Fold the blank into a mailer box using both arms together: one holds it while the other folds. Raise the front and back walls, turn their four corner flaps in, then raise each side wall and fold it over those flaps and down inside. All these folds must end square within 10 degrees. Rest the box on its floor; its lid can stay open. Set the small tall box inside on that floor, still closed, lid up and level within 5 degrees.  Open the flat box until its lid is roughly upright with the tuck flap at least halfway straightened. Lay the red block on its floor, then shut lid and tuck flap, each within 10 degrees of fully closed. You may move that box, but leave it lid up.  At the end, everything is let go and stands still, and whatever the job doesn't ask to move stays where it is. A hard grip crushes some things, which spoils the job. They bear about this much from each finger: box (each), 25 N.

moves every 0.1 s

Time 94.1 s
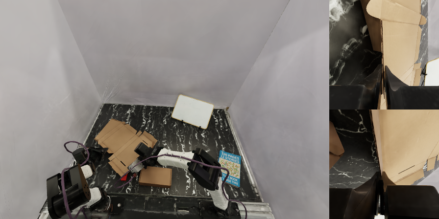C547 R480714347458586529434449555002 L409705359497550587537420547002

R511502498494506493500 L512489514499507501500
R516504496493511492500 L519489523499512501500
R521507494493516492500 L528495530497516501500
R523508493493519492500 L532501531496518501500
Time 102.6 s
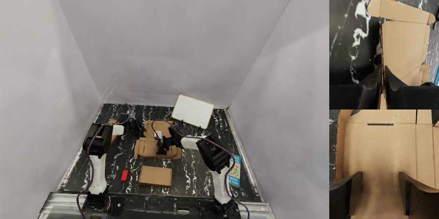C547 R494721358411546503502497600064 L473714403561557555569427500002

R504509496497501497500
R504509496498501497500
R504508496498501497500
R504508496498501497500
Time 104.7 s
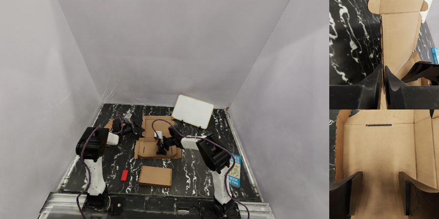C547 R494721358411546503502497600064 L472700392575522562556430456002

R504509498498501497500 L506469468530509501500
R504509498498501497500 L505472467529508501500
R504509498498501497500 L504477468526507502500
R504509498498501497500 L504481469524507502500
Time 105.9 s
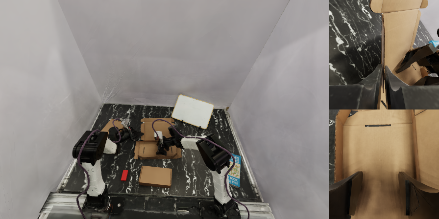C547 R494721357411545502501497600064 L471696381577511563555438444002

R504509499499501497500 L503493505484497493500
R504509499498501496500 L503492505486498494500
R505509499498502496500 L503491504489498495500
R504509499498501496500 L504489504492499495500
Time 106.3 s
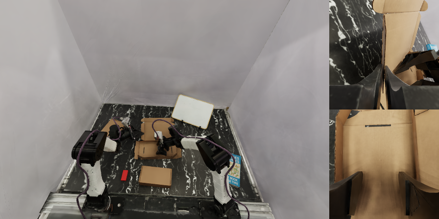C547 R494721357411545503501497600064 L471697383576517563554430454003

R505509499498502496500 L504488502495499496500
R505509499498502496500 L504487502497500496500
R505509499498501496500 L504486501499500497500
R505509499498502496500 L504486500499500497500
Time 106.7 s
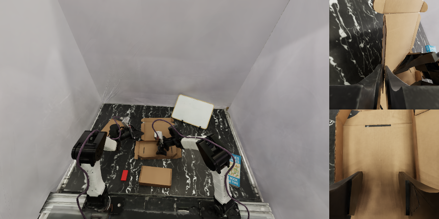C547 R494721357411545503501497600064 L471697384575519563554428457003

R505509499498502496500 L504486500
R504509499498501496500 L504486500
R505509499498502496500 L504486500
R505510499498502496500 L504486501502501498500
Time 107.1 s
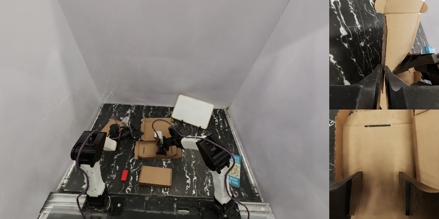C547 R494721357411545502501497600064 L471697384574521564555426460003

R505510499499502496500 L504487501503502498500
R505510500499502496500 L504487501504502498500
R505510500499502496500 L504487501505502498500
R505510500499502496500 L504488501505502499500
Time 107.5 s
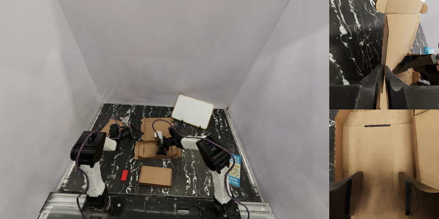C547 R494721357411545502501497600064 L471697384574521564554425462004

R505510500499502496500 L504488501505502499500
R505510500499502496500 L504488501505502499500
R506510500499502496500 L503490501505502499500
R506511500499502496500 L503491501505502499506
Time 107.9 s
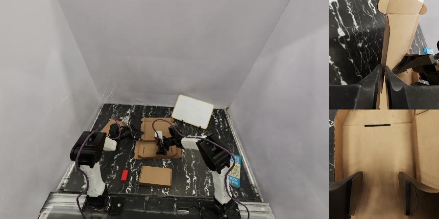C547 R494721357410544502501497600064 L471696384574520564554426461004

R506512500499502496500 L502493501504502499500
R505512500499502496500 L501495501503502500500
R505513500499502495500 L501497501
R506513500499502495500 L500498501
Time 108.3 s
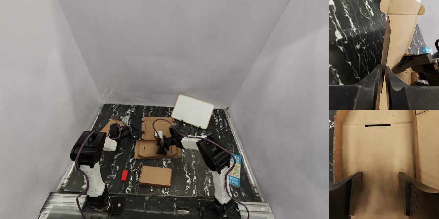C547 R494720357410544502501497600064 L472695384575518564553426458005

R506513500499502495500
R506513500499502495500
R506514500499502495500
R506514500498502495500
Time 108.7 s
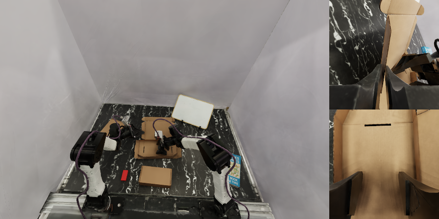C547 R494720357410544502501497600064 L472694384576517563553427457005

R506514500498502495500
R506515500498502495500
R506515500499502495500
R506515500499502495500
R506515499499502495500 L499502499499500500514
R506515500499502495500 L500502498499500500511
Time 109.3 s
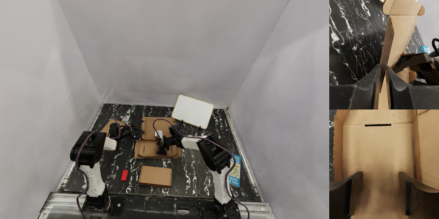C547 R494721358410544503502497600064 L473691384578514561550427454012

R505514499498502495500 L491503496499500501508
R503509498498501496500 L480519492494497503500
R503509498498501496500 L464537488487494504500
R503509498498501496500 L451544487483491504500
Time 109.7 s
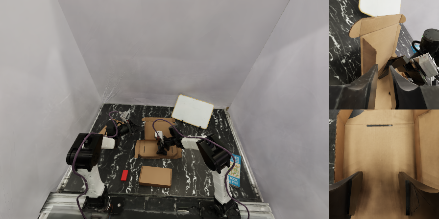C547 R494721358411545503502497600064 L470680382581505558545432443016

R503509498498501496500 L453549485480489506500
R503509498498501496500 L464555481476490507500
R503509498498501496500 L479559477472490510489
R503509498498501496500 L485561475468489512489
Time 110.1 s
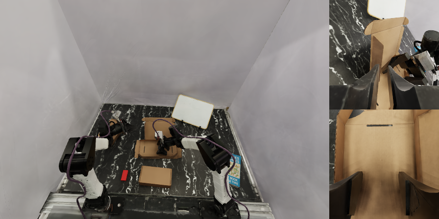C547 R494721358411545503502497600064 L462678381579508561549432445007

R503509498498501496500 L485563473465487514494
R503509498498501496500 L484565472464485517500
R503509498498501496500 L485568477466487515500
R503509498498501496500 L486569481470489512500
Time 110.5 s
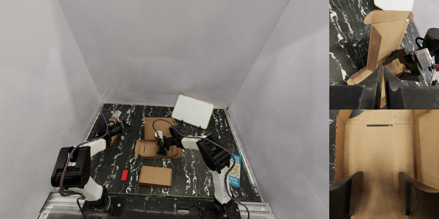C547 R494721358411545503502497600064 L462677378574521564557431456001

R503509498498501496500 L485566481470489514500
R503509498498501496500 L484563477469487516500
R503509498498501496500 L484557474467487519500
R503509498498501496500 L483553471467487521500
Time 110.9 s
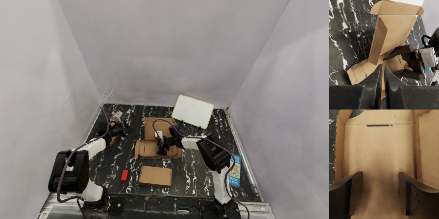C547 R494721358411545503502497600064 L462679376569533565564431467001

R503509498498501496500 L481556469465487522500
R503509498498501496500 L480562465463486523500
R503509498498501496500 L480565467466489520500
R503509498498501496500 L480565470471491517500
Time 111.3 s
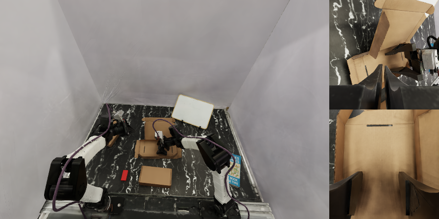C547 R494721358411545503502497600064 L463679375561547564573434480001

R503509498498501496500 L479561471472491518500
R503509498498501496500 L480556470472491520500
R503509498498501496500 L482557470472492520500
R503509498498501496500 L481559471474493519500
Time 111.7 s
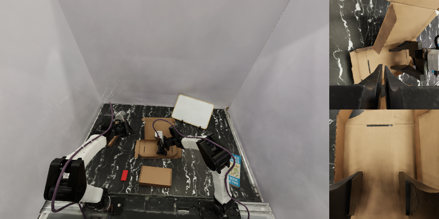C547 R494721358411545503502497600064 L463680374555556563578438487001

R503509498498501496500 L479562472475493517500
R503509498498501496500 L478565472476494516500
R503509498498501496500 L479564473477495514500
R503509498498501496500 L480565473478496513500
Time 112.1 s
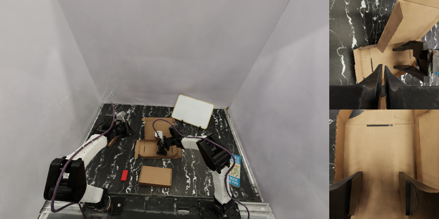C547 R494721358411545503502497600064 L462682374551559562580441491001

R503509498498501496500 L481565472478496513500
R503509498498501496500 L481564472478497513500
R503509498498501496500 L482564472478497512500
R503509498498501496500 L482564472478497512500
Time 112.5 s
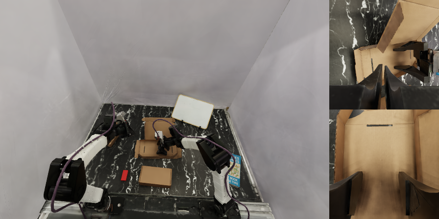C547 R494721358411545503502497600064 L462682374551559563580441491001

R503509498498501496500 L482564472478497512500
R503509498498501496500 L482564472478497512500
R503509498498501496500 L483562472479497512500
R503509498498501496500 L486549475482497510500
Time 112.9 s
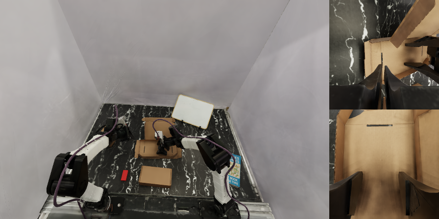C547 R494721358411545503502497600064 L460694371546569556584445498001

R503509498498501496500 L489530482488498507500
R503509498498501496500 L492517488492498505500
R503509498498501496500 L493515488493499504500
R503509498498501496500 L494515488493499504500
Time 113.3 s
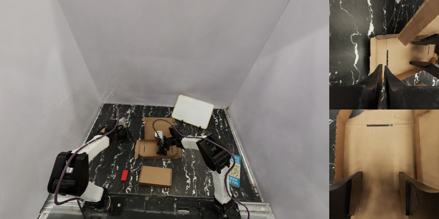C547 R494721358411545503502497600064 L459697370544571555585447500001

R503509498498501496500 L494514488493499504500
R503509498498501496500 L494513489493499504500
R503509498498501496500 L495512490493499503500
R503509498498501496500 L496510491494499502500
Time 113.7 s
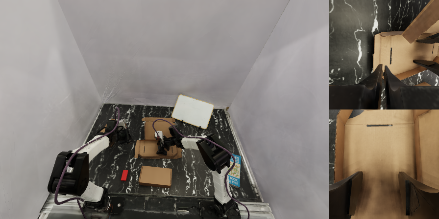C547 R494721358411545503502497600064 L459699368542573553586449501001

R503509498498501496500 L498506494496499501500
R503509498498501496500 L499502497
R503509498498501496500
R503509498498501496500
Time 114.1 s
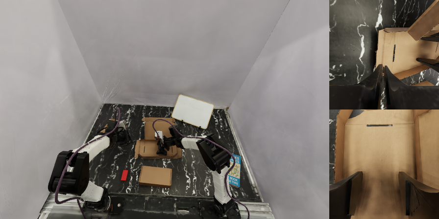C547 R494721358411545503502497600064 L458701367541576550587451504001

R503509498498501496500
R503509498498501496500 L500498501
R503509498498501496500
R503509498498501496500
R503509498498501496500
R503509498498501496500
R503509498498501496500
R503509498498501496500
R503509498498501496500 L504500494
R503509498498501496500 L507500487500499500500
R503509498498501496500 L514500475
R503509498498501496500 L520497469
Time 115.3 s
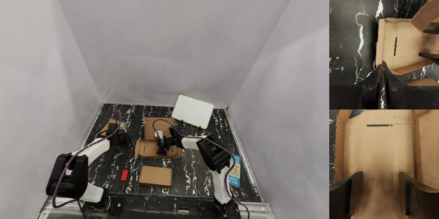C547 R494721358411545503502497600064 L460703360541578548587451504001

R503509498498501496500 L521496468503499499500
R503509498498501496500 L521498469504499499500
R503509498498501496500 L521500471505499499500
R503509498498501496500 L519501476504499499500
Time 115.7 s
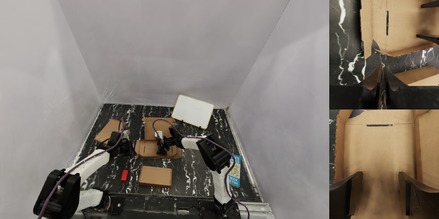C547 R494721358411545503502497600064 L466704347543577548587451500001

R503509498498501496500 L515510484504499499500
R503509498498501496500 L511518492503498499500
R503509498498501496500 L506525497502497499500
R503509498498501496500 L504525502501497499500
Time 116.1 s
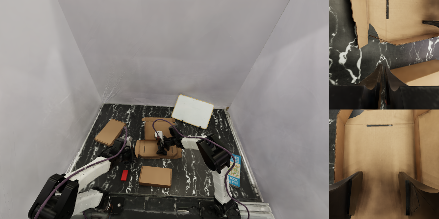C547 R494721358411545503502497600064 L469711340544577546587451499001

R503509498498501496500 L502515512502497499500
R503509498498501496500 L503506518504498499500
R503509498498501496500 L503499525505498499500
R503509498498501496500 L502496529504498499500
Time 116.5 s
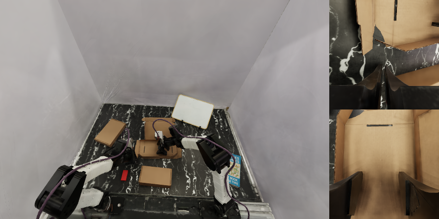C547 R494721358411545503502497600064 L469716341543578545587451500001

R503509498498501496500 L503495534504497499500
R503509498498501496500 L505490540505497499500
R503509498498501496500 L509488540506498499500
R503509498498501496500 L512489538506498499500
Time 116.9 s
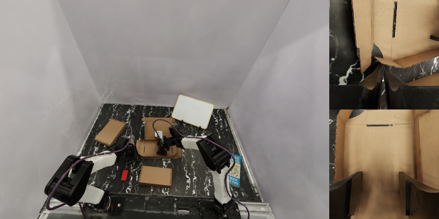C547 R494721358411545503502497600064 L471717348543578545587452501001

R503509498498501496500 L512490533505498499500
R503509498498501496500 L512491529505498499500
R503509498498501496500 L510491523504499499500
R503509498498501496500 L509491518504499499500
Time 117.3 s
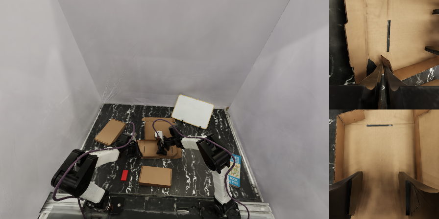C547 R494721358411545503502497600064 L473716353543578546588452501001

R503509498498501496500 L505491513502499499500
R503509498498501496500 L502490509501500500500
R503509498498501496500 L496478511
R503509498498501496500 L490468512
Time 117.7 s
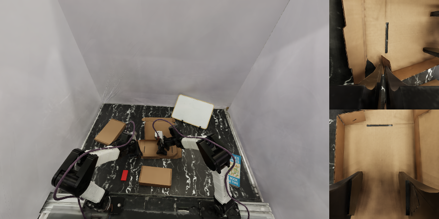C547 R494721358411545503502497600064 L473715354542578545588452501001

R503509498498501496500 L484459524503500499500
R503509498498501496500 L481455535505500498500
R503509498498501496500 L485467542503501499500
R503509498498501496500 L490481543
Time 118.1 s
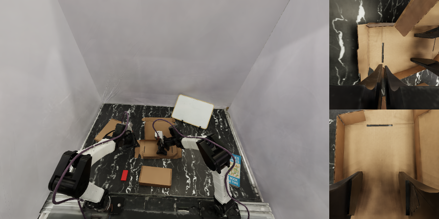C547 R494721358411545503502497600064 L468703366542575551587451502001

R503509498498501496500 L494495542499503500500
R503509498498501496500 L496500529498503499500
R504509498498501496500 L497501532501502499500
R503509498498501496500 L499501537502502499500
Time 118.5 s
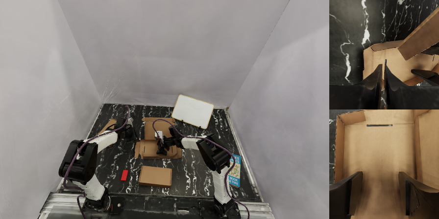C547 R494721358411545503502497600064 L467705375541577549587451502001

R503509498498501496500 L501501537503502499500
R503509498498501496500 L504510530503501499500
R503509498498501496500 L507517520503501499500
R503509498498501496500 L509518515503501498500
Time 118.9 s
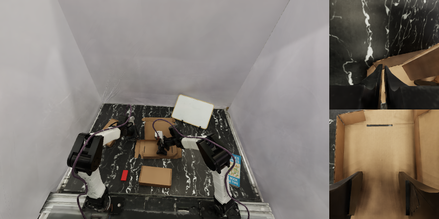C547 R494721358411545503502497600064 L467709381541578548588452503001

R503509498498501496500 L509517512503501499500
R503509498498501496500 L509510504503501498500
R503509498498501496500 L509505498503501499500
R503509498498501496500 L509503490
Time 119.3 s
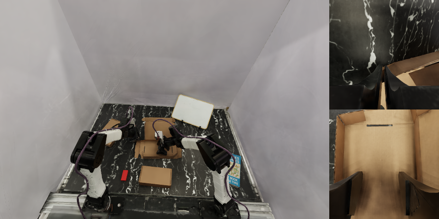C547 R494721358411545503502497600064 L468715381542578547588452502001

R503509498498501496500 L510499486
R503509498498501496500 L513494484503499499500
R503509498498501496500 L515492482503499499500
R503509498498501496500 L516492485503499499500
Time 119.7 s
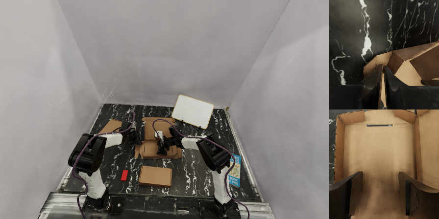C547 R494721358411545503502497600064 L471716374543578546588452501001

R503509498499501497500 L515493489502499499500
R503509498499501497500 L510491493
R503509498499501496500 L504491495501498500500
R503509498499501496500 L495479496
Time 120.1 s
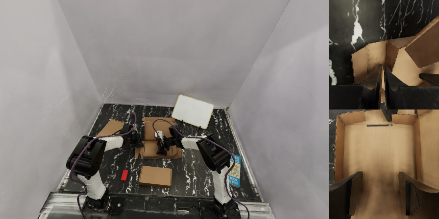C547 R494721358411545503502497600064 L473716370543578546588452500001

R503509498499501497500 L488467496500497501500
R503509498498501497500 L485449498501497502500
R503509498498501496500 L484436502502496503500
R503509498499501496500 L494431518505496505500
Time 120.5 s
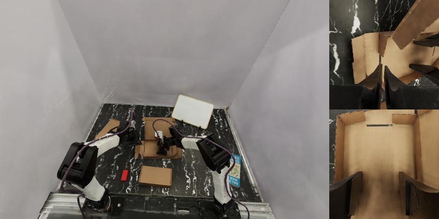C547 R494721358411545503502497600064 L471706369542578547588452502001

R503509498499501497500 L505434526506496507500
R503509498499501497500 L516453527504496508500
R503509498499501496500 L522471521501497507500
R503509498499501496500 L523488515499497506500
